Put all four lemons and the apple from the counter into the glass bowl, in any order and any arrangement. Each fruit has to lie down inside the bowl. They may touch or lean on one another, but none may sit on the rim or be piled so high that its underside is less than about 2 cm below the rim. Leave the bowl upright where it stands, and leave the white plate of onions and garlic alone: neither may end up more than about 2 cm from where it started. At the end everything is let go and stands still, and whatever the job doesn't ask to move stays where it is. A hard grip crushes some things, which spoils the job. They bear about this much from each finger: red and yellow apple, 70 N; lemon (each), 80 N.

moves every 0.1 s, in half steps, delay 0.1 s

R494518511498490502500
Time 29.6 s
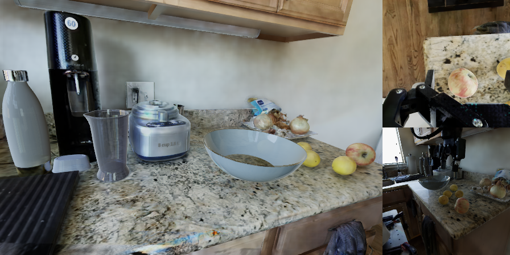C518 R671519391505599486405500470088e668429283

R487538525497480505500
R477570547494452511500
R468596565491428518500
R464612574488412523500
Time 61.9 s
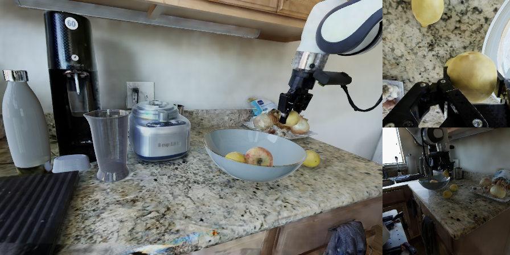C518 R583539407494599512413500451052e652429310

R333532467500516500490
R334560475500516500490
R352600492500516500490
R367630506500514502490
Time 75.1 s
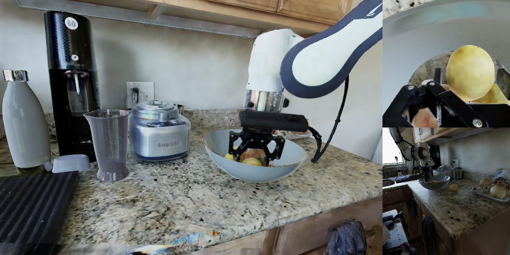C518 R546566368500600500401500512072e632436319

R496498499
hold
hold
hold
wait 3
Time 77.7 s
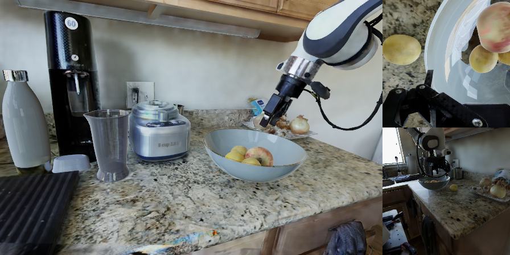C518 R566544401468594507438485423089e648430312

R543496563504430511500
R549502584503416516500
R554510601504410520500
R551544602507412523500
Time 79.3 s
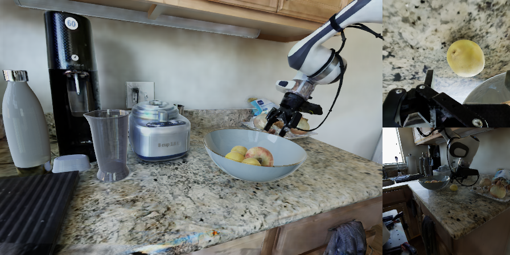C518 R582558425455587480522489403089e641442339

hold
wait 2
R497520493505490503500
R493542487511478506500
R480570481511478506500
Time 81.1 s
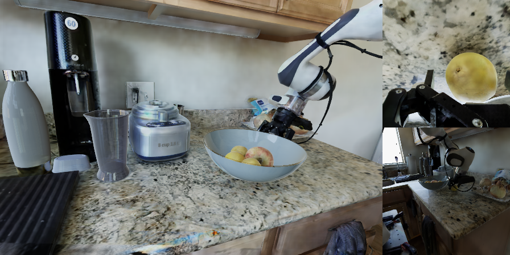C518 R575573422454586480534496406089e637446343

hold
hold
hold
hold
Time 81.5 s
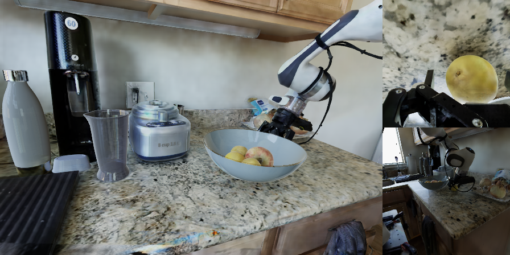C518 R575573422454586480534496406089e637446344

hold
R500498498500500500460
R502498498500500500460
R502498498500500500460
R502498498500500500460
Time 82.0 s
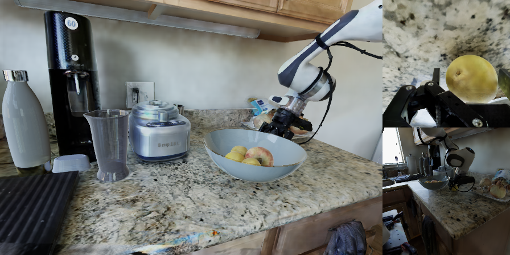C518 R575573422454586480534496406069e637446344

R502496498500500500460
R500498498500500500460
R500498498500500500460
R500498498500500500460
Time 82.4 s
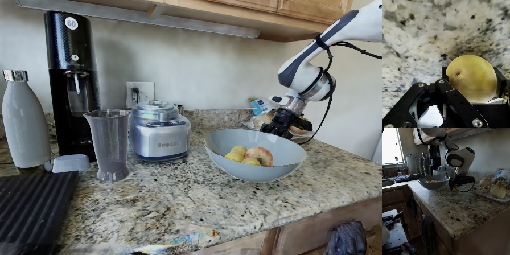C518 R575573422454586480534496406055e637446344

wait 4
R511480502504502501490
R520460508511504504490
R536420515527500505490
R548382517542494504490
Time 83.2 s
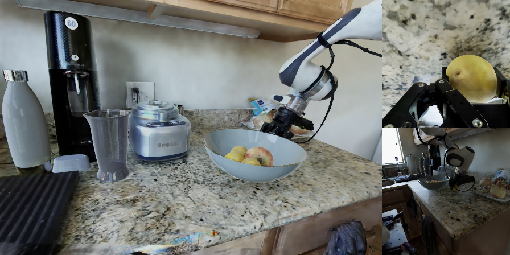C518 R576571423453587483533499406055e638444341

R545348503553484498490
R537328483559476490490
R504338448557466477490
R468356419553460467490
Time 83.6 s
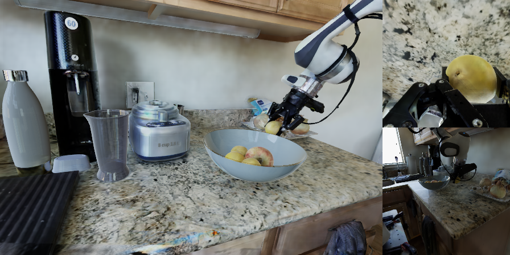C518 R582552426455589502541523412055e645435328

R427400396545456461490
R403438389539456458490
R400500405530460457490
R407546429524464457490
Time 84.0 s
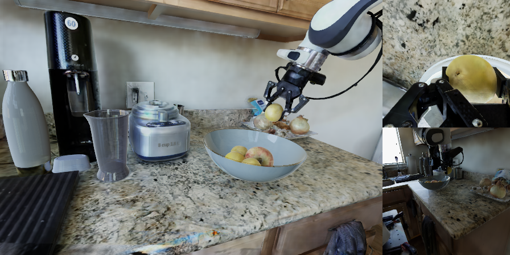C518 R571536410471595514567531432055e650429311

R428596465515468460490
R442628495509472464490
R460630522501484475490
R465616539495494483490
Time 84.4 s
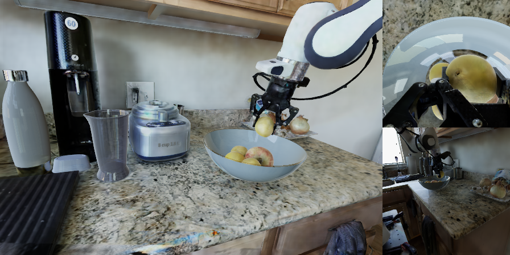C518 R561548398488598518584520449055e645431313

R470586545494500491490
R472560546495502495490
R479538537
R483524528
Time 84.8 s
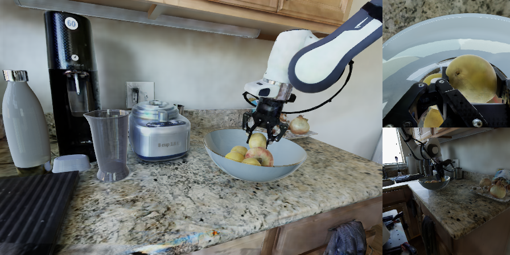C518 R559561400492599514586514451055e638435322

R485512525502502498520
R487506525502502498520
R487502525502502498520
R489502525502502498513
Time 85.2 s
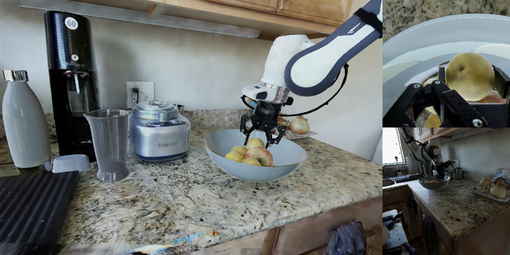C518 R559563401493599513586513451068e637436324

R492506520
R496508513
R500506508
R501504504
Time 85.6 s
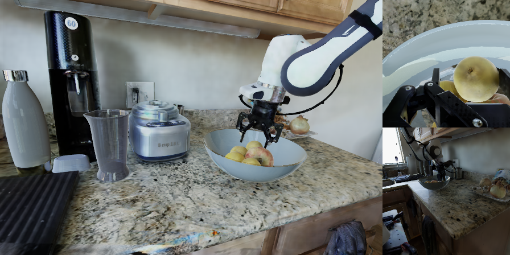C518 R557563403493599514586513450075e636437326

hold
hold
R502496498
R501496496
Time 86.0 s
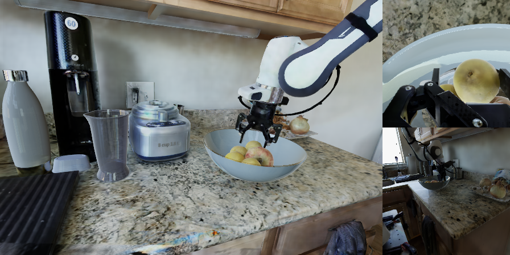C518 R557564404494599514586512450075e635438326

R501496496
R501496496
R501496496
R502496498
R502496498
R503476495
R504456491
R507414484
R510382478
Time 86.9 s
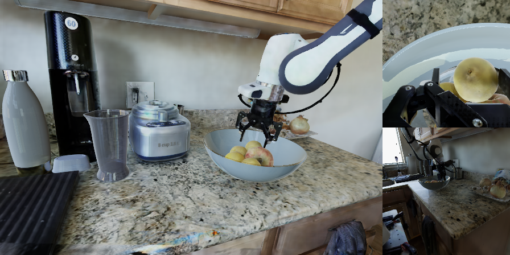C518 R557561404494599514586512450075e636437325

R517362462487500496513
R521354449474500493513
R520384445472498493510
R517416450477496496500
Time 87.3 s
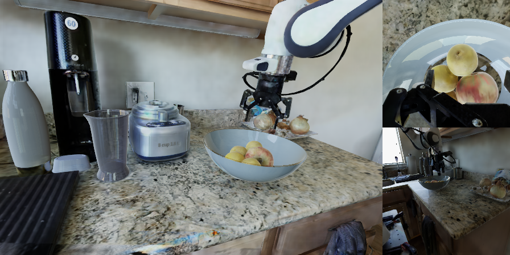C518 R560541399499600509585506447088e642432317

R507462464484494499500
R502492477488494500500
R495508487492494502500
R495510493493496503500
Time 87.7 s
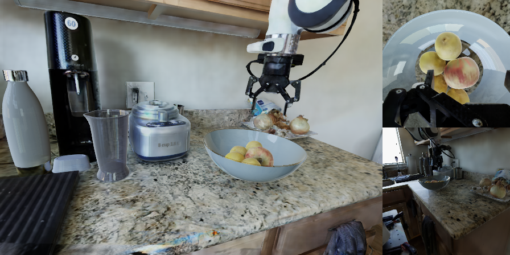C518 R562532395501600503585500447088e645431313

R493510495495496505500
R493510495495496505500
R495508497496496503500
R496508501
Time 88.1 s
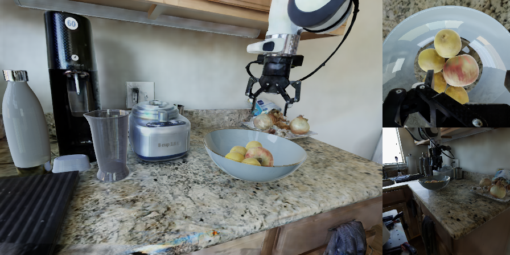C518 R562532394501600501585500448088e644431313

R498506502
R498502502
R496500503
R496498503
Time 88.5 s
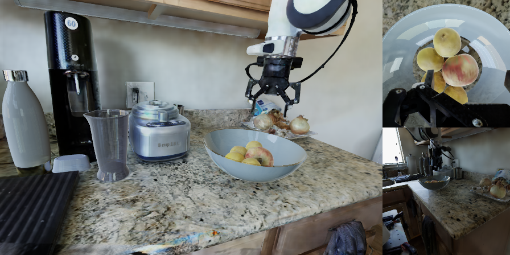C518 R562533394500600500586499449088e644431314

R496498503
R496498503
R496498503
hold
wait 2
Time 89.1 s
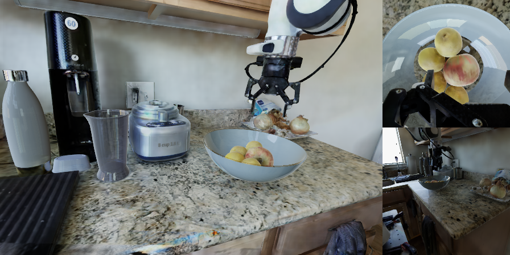C518 R561533394500600500586500449088e644431314

hold
hold
hold
hold
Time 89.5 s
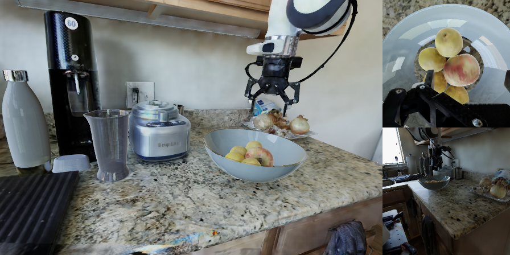C518 R561533394500600500586500449088e644431314

hold
hold
hold
hold
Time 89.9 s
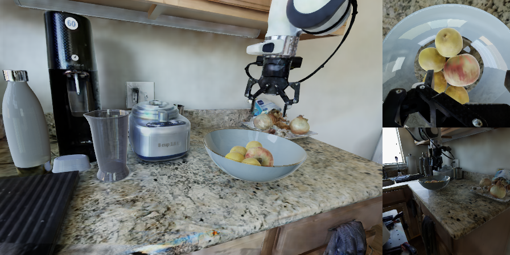C518 R561533394500600500586500449088e644431314

hold
hold
hold
hold
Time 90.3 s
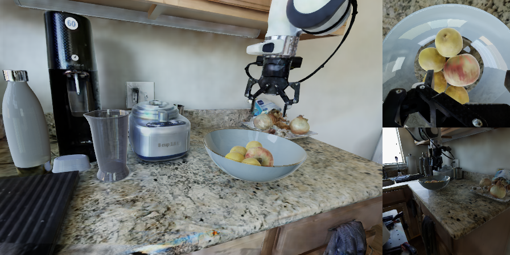C518 R561533394500600500586500449088e644431314

done
